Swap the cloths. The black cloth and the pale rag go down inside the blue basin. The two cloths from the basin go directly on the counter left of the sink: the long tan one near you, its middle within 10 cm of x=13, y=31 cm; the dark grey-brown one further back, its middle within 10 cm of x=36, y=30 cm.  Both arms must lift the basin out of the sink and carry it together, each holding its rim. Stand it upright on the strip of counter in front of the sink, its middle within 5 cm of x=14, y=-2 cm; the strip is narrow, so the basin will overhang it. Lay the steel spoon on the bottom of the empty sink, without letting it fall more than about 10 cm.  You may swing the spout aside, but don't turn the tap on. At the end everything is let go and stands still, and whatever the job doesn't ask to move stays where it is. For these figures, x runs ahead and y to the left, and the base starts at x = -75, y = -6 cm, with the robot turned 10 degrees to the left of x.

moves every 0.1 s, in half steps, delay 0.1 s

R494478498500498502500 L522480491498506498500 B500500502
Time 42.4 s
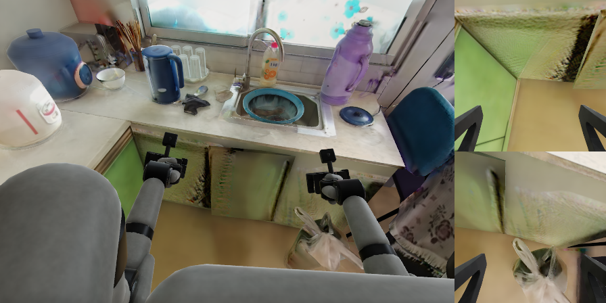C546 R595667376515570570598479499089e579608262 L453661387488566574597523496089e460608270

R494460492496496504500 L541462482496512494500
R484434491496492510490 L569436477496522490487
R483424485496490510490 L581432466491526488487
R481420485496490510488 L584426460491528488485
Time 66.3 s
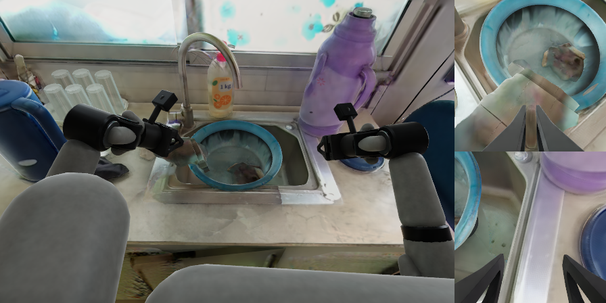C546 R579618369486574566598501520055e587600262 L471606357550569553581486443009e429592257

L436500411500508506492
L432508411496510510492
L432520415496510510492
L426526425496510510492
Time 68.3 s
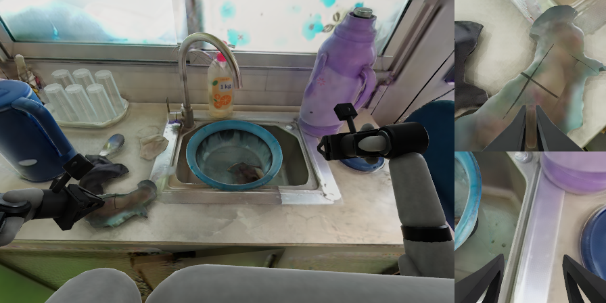C546 R579618369486574566598501520055e587600262 L427624324541577550579498438009e428585214

hold
hold
hold
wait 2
L500502500500500500524
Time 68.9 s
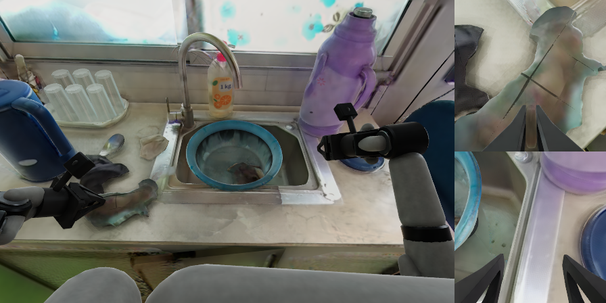C546 R579618369486574566598501520055e587600262 L427624325541577550578499438009e428585214

L500502500500500500524
L500502500500500500519
hold
hold
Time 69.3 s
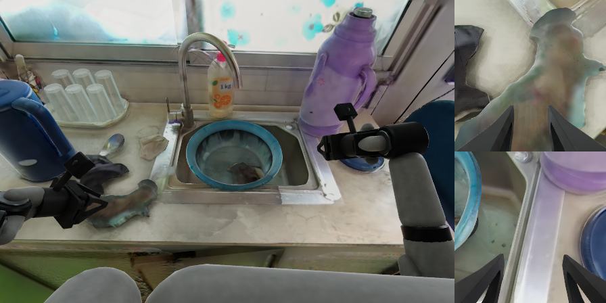C546 R579618369486574566598501520055e587600262 L427624325541577550578499438031e428585214

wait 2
L496476492
L489448486
L496450508496496500500
L510468532494494500500e484510547
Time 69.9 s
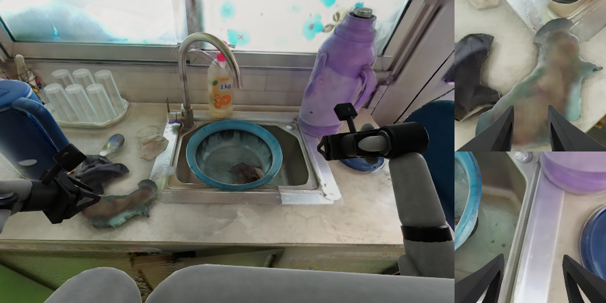C546 R579618369486574566598501520055e587600262 L425616324539577551579501439031e427584216

L527486573494498502500e464504584
L533502601494496504500
L529510613492494506500
L521504613494492508500
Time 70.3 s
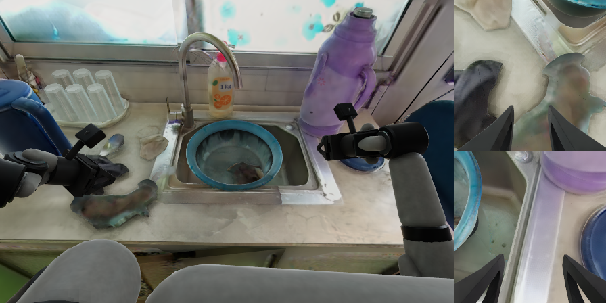C546 R579618369486574566598501520055e587600262 L431615339536580548581499441031e421583231

L523502613494492506500
L523502613494492506500
L522498615494492506500
L522494617496492508500
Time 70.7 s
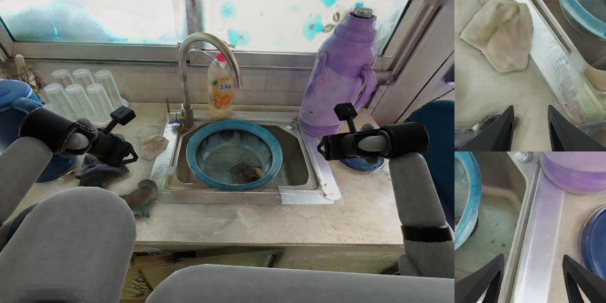C546 R579618369486574566598501520055e587600262 L438620360531585544584498445031e416577256

L517490599498492506500
L518490579498494502500
L506498542
L505502512
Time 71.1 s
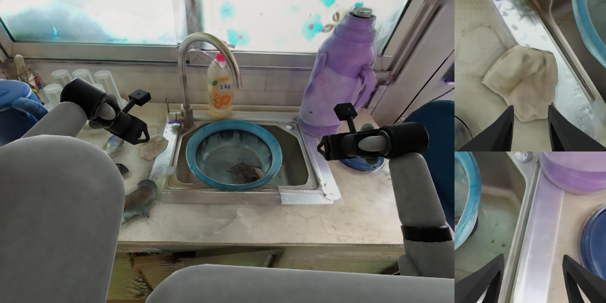C546 R579618369486574566598501520055e587600262 L441618378525586543586501449031e421572275

L502508496
L500512494
L500512496
L500512496
L500510496
L498508496
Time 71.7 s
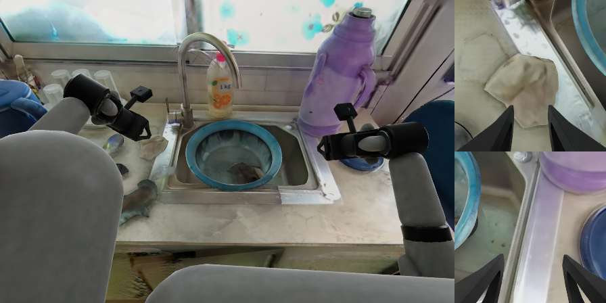C546 R579618369486574566598501520055e587600262 L441618379525586544586501449031e422571276

L500506498
L500508498
L500506498
L500504498
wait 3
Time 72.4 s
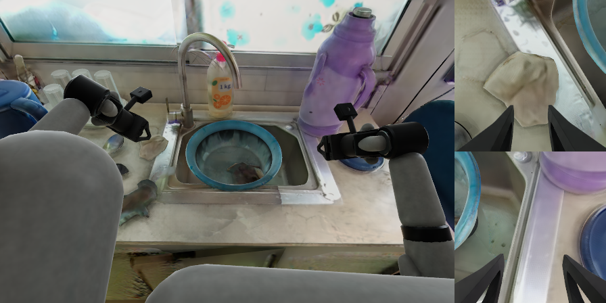C546 R579618369486574566598501520055e587600262 L441618379525587543586500449031e422571277

hold
L500520508
L501540516
L507552522
L513550521
L509532520
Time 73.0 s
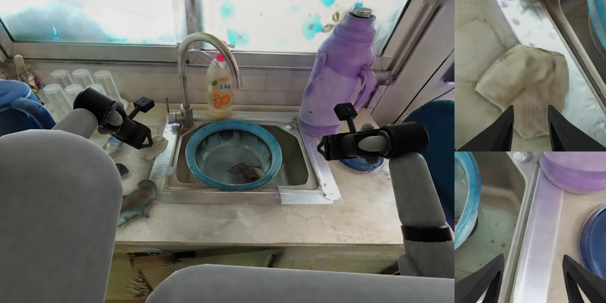C546 R579618369486574566598501520055e587600262 L441628380525588541587499450031e424574278

L507520516
L505506512504500502469
L504500508504500500469
L504500506502502500483
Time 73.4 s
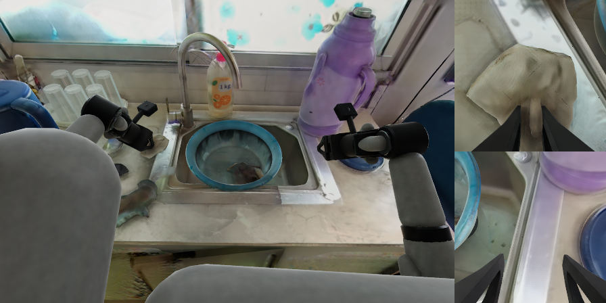C546 R579618369486574566598501520055e587600262 L441632382525587542587500450013e426576279

L502500506502502500492
L502498506502500500492
L502500504502500500492
hold
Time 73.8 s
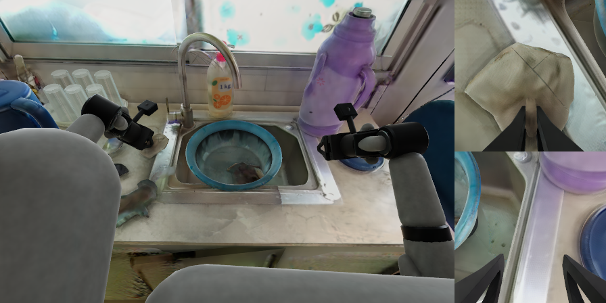C546 R579618369486574566598501520055e587600262 L442631383525587543587500450009e426576279

hold
hold
hold
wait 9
L498486496
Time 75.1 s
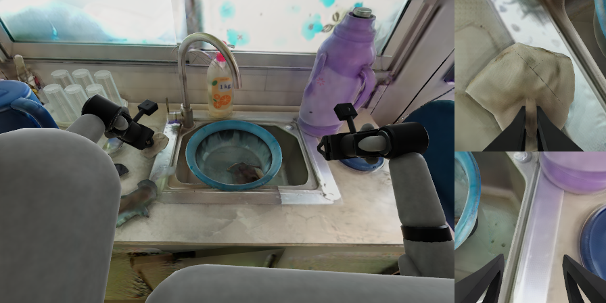C546 R579618369486574566598501520055e587600262 L442631383525587543587500450009e426575279

L496468492
L495444488
L491434486
L540438496500504498493
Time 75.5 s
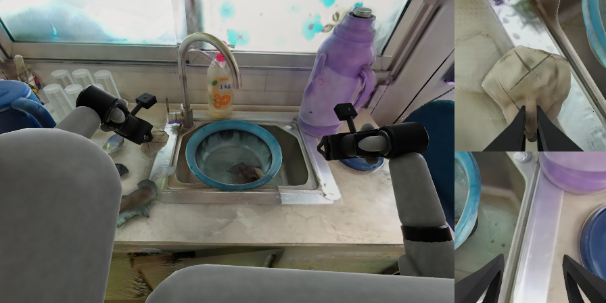C546 R579618369486574566598501520055e587600262 L442623382525586544586501450009e425574279

L584446506502506496493
L619454514506508496493
L629470514506506494493
L625498514502504496493
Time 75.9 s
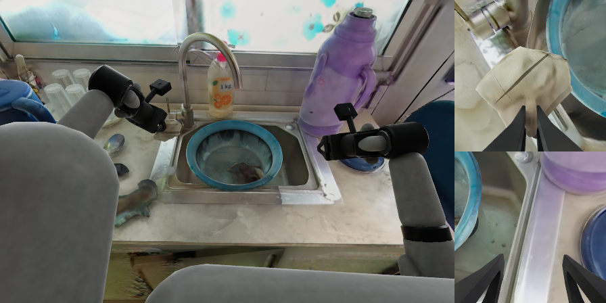C546 R579618369486574566598501520055e587600262 L458614383528585545585500447009e429574283

L621514516502502498493e564530539
L615536523
L603552527498502498493
L591572524
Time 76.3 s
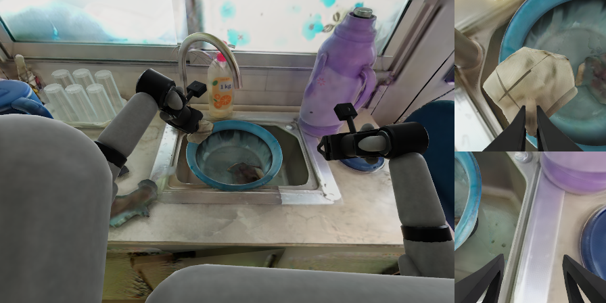C546 R579618369486574566598501520055e587600262 L482618387530584545584499446009e442580290

L583582518498502500493
L573596511
L570604505498500502493
L550590504
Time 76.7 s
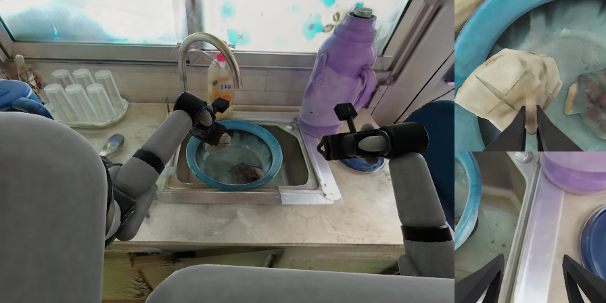C546 R579618369486574566598501520055e587600262 L497635391529584545584500445009e455584294

L532584500
L512560505
L506546504
L506522504
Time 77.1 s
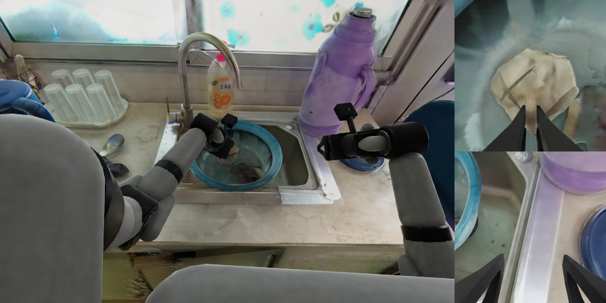C546 R579618369486574566598501520055e587600262 L503649392528585545584501445009e462586295

L502510498
hold
hold
hold
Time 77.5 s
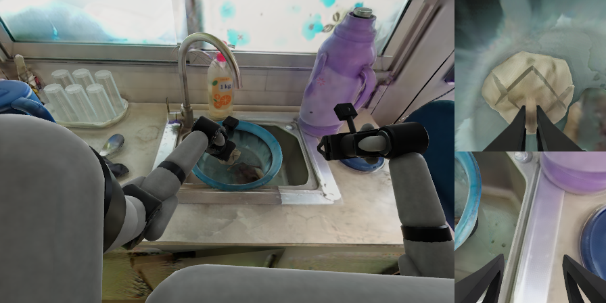C546 R579618369486574566598501520055e587600262 L504651392529585544584500445009e464586295

hold
hold
hold
hold
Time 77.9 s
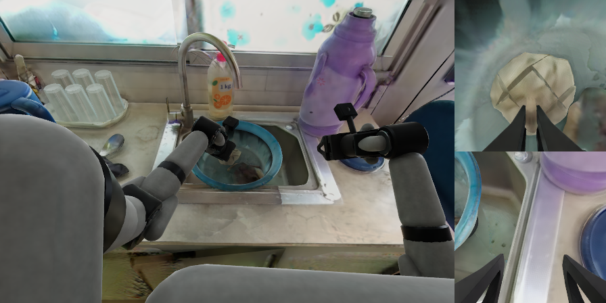C546 R579618369486574566598501520055e587600262 L504651392529585544584500445009e464586295

hold
L500502500500500502524
L500502502500500500524
L500502500500500500519
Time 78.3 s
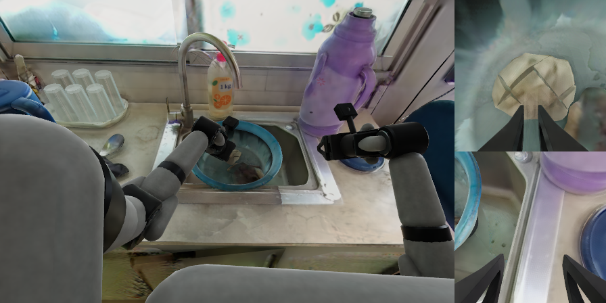C546 R579618369486574566598501520055e587600262 L504651392529585544584500445021e464586295

L500504498
hold
hold
hold
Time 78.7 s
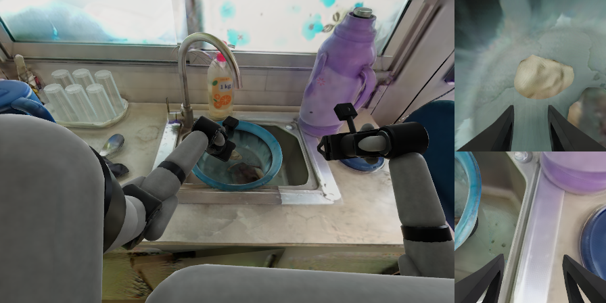C546 R579618369486574566598501520055e587600262 L504651392529585544584500445031e463586295

L496476494
L491446488
L508446468494508506500
L529468445485514513500
L555486427479522517500
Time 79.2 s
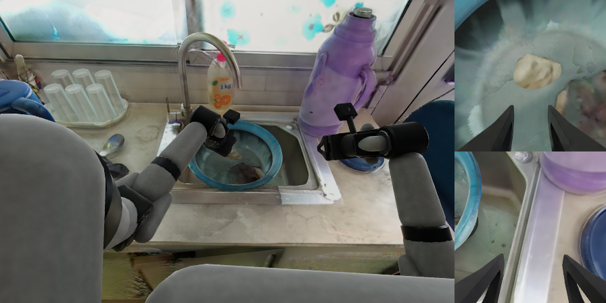C546 R579618369486574566598501520055e587600262 L504643387528587540582501443031e460586295

L563488427479524519500
L555488441481518515500
L548488454484514511500
L525492477492506506500
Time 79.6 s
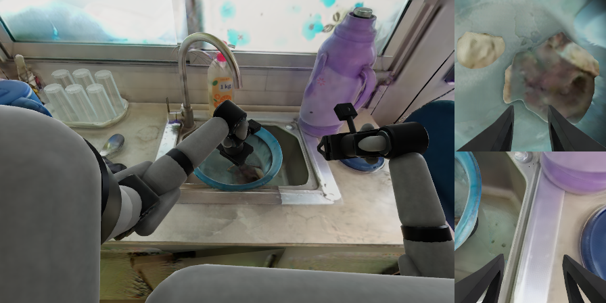C546 R579618369486574566598501520055e587600262 L515641374521595524573501432031e463582297

L508500492
L498504498
L496504498
L498504498
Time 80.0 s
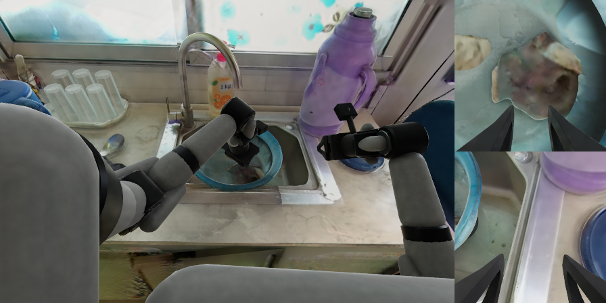C546 R579618369486574566598501520055e587600262 L518640372520596521572500430031e464581299

L498504498
L498504500
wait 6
L508520504
L514538507
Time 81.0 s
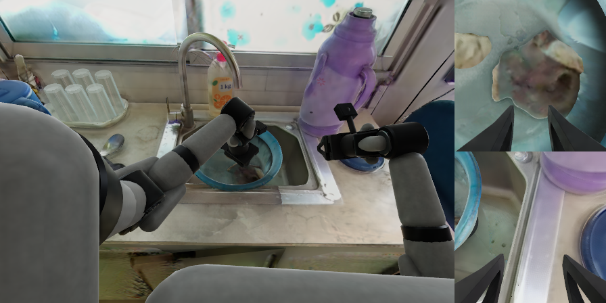C546 R579618369486574566598501520055e587600262 L517641372519596520572500431031e465581299

L521550511
L522554509
L518544503
L514530501
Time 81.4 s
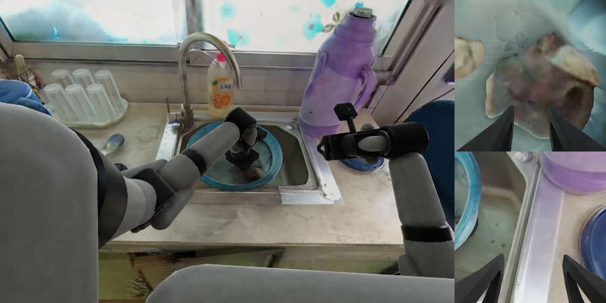C546 R579618369486574566598501520055e587600262 L519649374518596521573501431031e469581300

L508522498500502498469
L504520492498502498469
L500518490498502500483
L500516490498502500489
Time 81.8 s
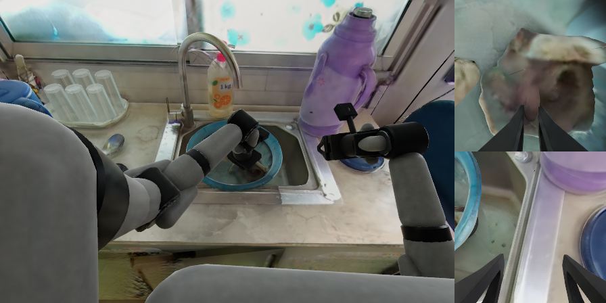C546 R579618369486574566598501520055e587600262 L521650375520596522572501431013e471581300

L500516492498502500489
L500514492498500500489
L500512492
L502510494
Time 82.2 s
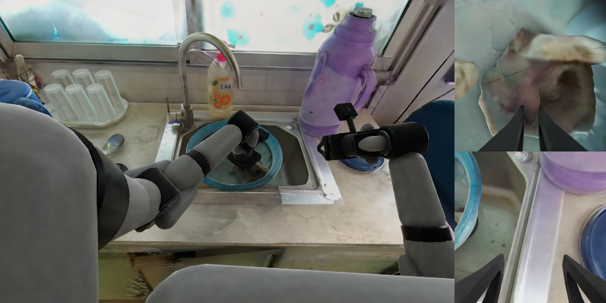C546 R579618369486574566598501520055e587600262 L521651375520596522572501430013e471581300

L502508494
L502508494
L500508496
L500508496
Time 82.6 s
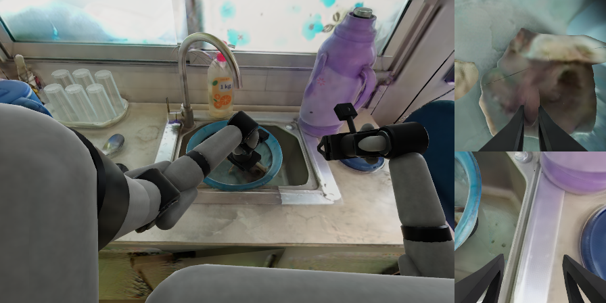C546 R579618369486574566598501520055e587600262 L521651375519596522572502430012e471581300

L500508496
L500506496
L502506496
L500506496
L500508496
L502506496
L500506496
L500506496
L500506496
L500490494
L498472492
L494448490500502498490
L490428496
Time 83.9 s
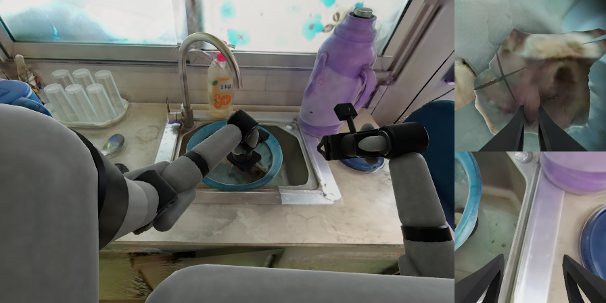C546 R579618369486574566598501520055e587600262 L520649373520596520572500430012e468582299

L463418490509508488490
L439414479515512475490
L405422489515508479490
L388432504513500487490e382464464
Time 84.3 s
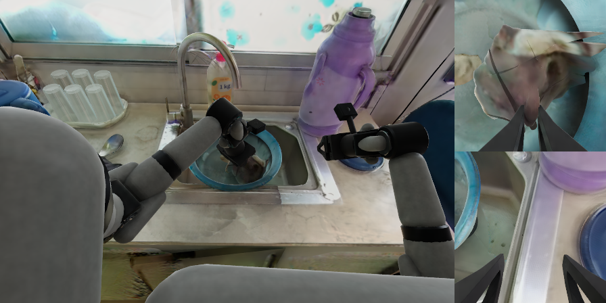C546 R579618369486574566598501520055e587600262 L514635367533592522566494425012e453582294

L395426523512496493490e407450478
L398422539512492497490
L398416553510490502490
L404416555510488502490
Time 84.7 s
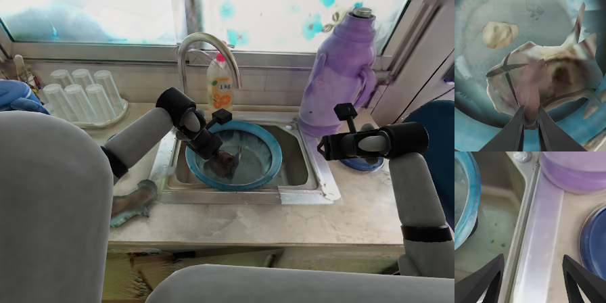C546 R579618369486574566598501520055e587600262 L493626368536590525569492428012e435575288

L402420555508488504490
L394430551504486506490e462426506
L382440546504486506490e462424500
L372446546506488508490
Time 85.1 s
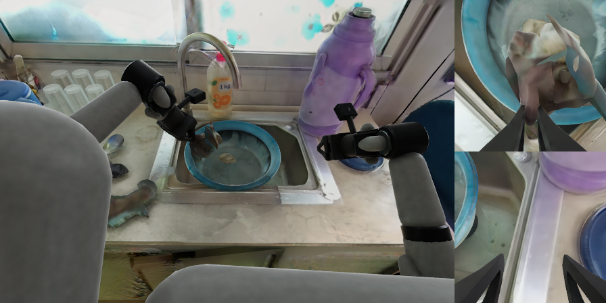C546 R579618369486574566598501520055e587600262 L475615374535590527574491434011e428564288

L376468538504488510491
L380478536505490512491
L387492534505490512491
L387502530505490512491
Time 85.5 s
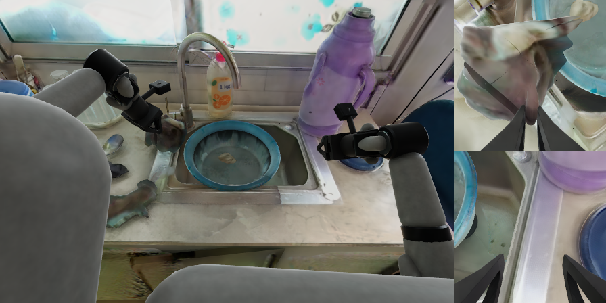C546 R579618369486574566598501520055e587600262 L449614379527592528581495441011e423555286

L431518527504496508491
L467526526504498506491
L501522524506502502491
L515516523506504500491
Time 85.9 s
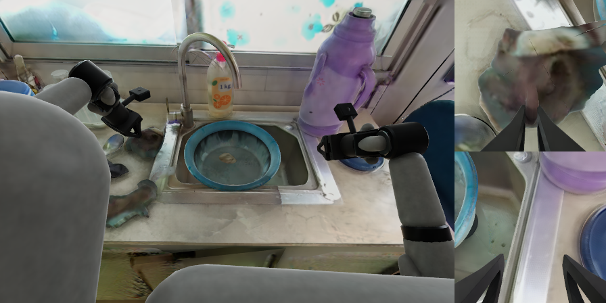C546 R578618369486574566598501520055e587600262 L435621382520594529584499445011e423555286

L511502518
L507492514
L507488512
L507488512
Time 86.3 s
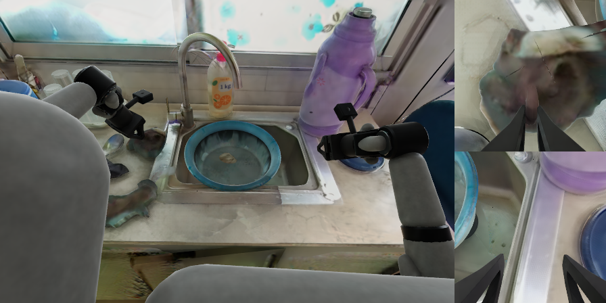C546 R579618369486574566598501520055e587600262 L436624383521593529583499444010e425556287

L507486512
L507486514
L505488512
L504492510
L500494506
L502494506
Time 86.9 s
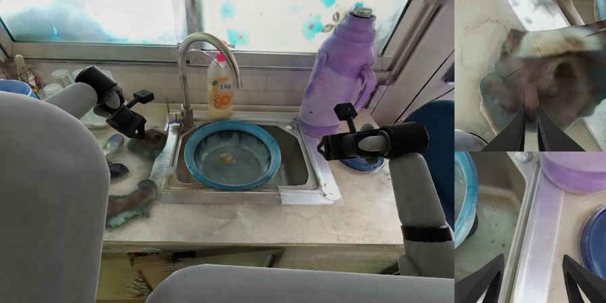C546 R579618369486574566598501520055e587600262 L436624383521593530583499444010e425556288

L500496504
hold
hold
L500500502502500500522
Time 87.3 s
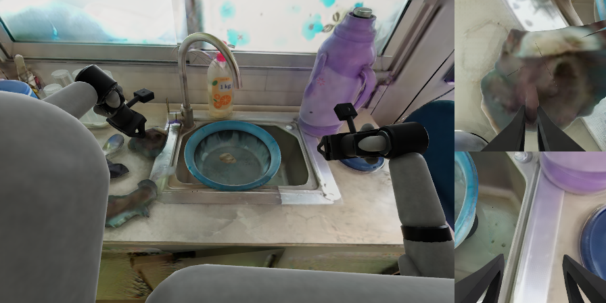C546 R579618369486574566598501520055e587600262 L436623384521593530583499444010e425556288

L500500502502500500522
L500502498500500500518
L498504498
L500504498
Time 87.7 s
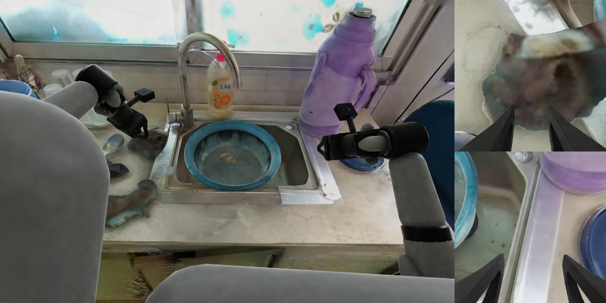C546 R579618369486574566598501520055e587600262 L437623384521593531583500444031e425556288

L500504498
L500504498
L498478496
L496452492
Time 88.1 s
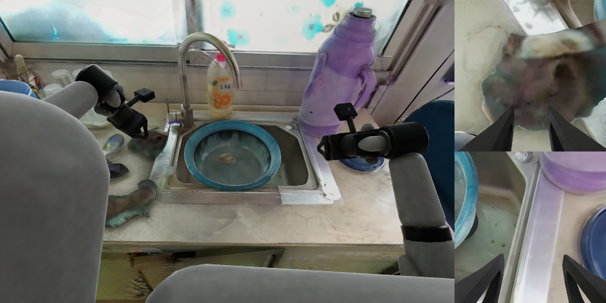C546 R579618369486574566598501520055e587600262 L437622384521593531582500443031e424556287

L479442477502494500500
L464440466506490500500
L445474439512484503500
L436522409512478503500
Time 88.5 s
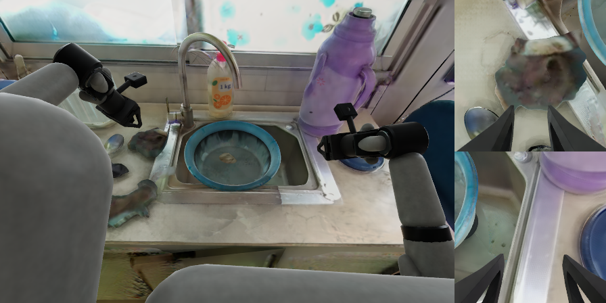C546 R579618369486574566598501520055e587600262 L434608381521590538585503447031e418551281

L435552391508476504500
L435552405504476504500
L463540430502486506500
L471540435502488504500e497576428
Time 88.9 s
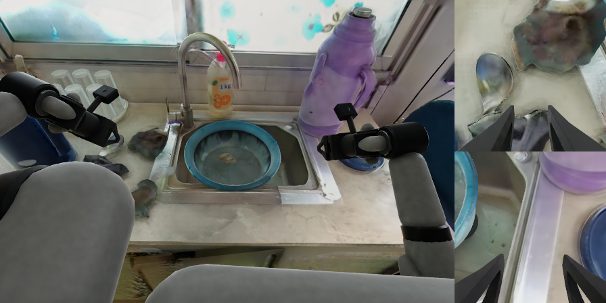C546 R578618369486574566598501520055e587600262 L423610366513585550592508462031e408551261

L481542439500492500500e507604434
L462560416500482492500
L457544430504482496500
L455528448506484496500
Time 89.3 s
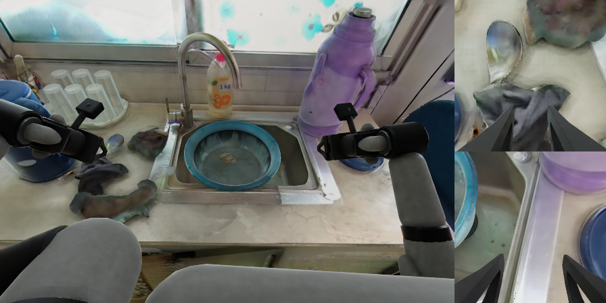C546 R578618369486574566598501520055e587600262 L416613355507582556595512471031e409564248

L481524469500494496500
L493512486
L500504496
L500502500
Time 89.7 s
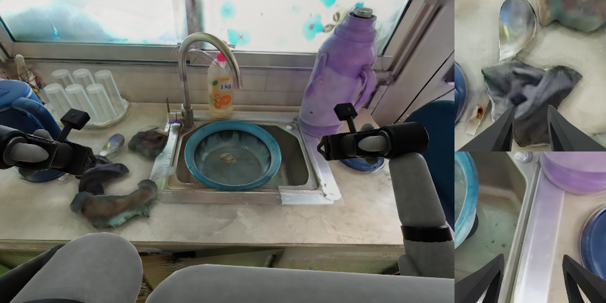C546 R579618369486574566598501520055e587600262 L412615350506581558596510475031e412571241

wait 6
L500504498
hold
hold
L500522506
L499540512
L499552514
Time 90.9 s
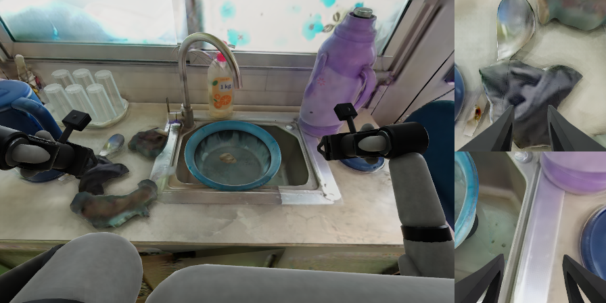C546 R579618369486574566598501520055e587600262 L413618350507582557596510475031e411570242

L493546518
L495532520
L495522514
L496516504500498500470
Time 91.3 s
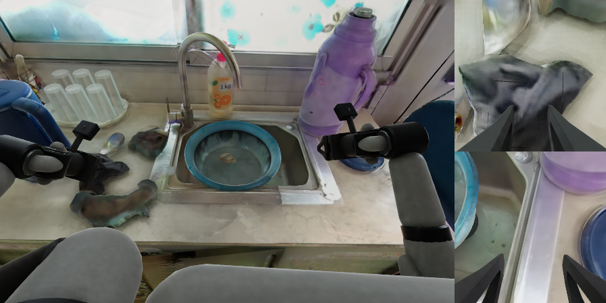C546 R579618369486574566598501520055e587600262 L413626353506582558596510475031e411570244

L496512498500498500470
L498512496500498500482
L498512496498498500483
L498514496498498500484
